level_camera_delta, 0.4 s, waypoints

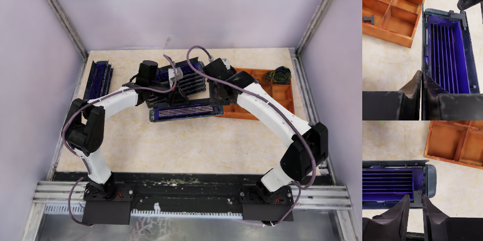R 91 754 488, -7 83 55, 100 3 7, 18. L -19 797 524, 95 30 0, 8 -26 -96, 4. Camera 956, -5 88 48, 100 6 0

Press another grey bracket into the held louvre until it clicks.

R502508486476497501497 L500500500500500500496
